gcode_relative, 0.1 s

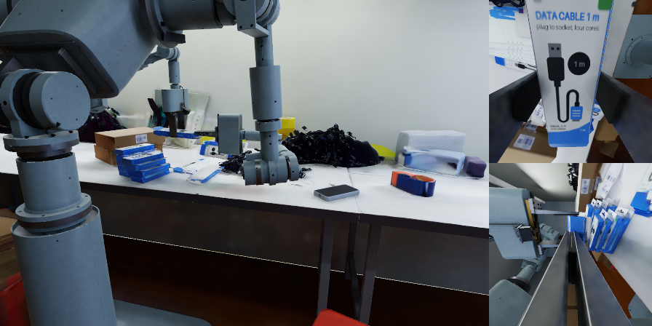R 417 -56 190, -1 100 0, 2 0 -100, 0. L 416 37 186, 1 1 -100, -100 -1 -1, 62. Camera -647 -542 382, 93 26 -26, 27 -96 0

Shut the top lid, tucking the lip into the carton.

T1 G91 G1 X-0.2 Y1.6 Z-1.2 A0.7 B0.1 C0.0 S0.0
T2 G91 G1 X0.0 Y0.0 Z0.0 A0.0 B0.0 C0.0 S48.1
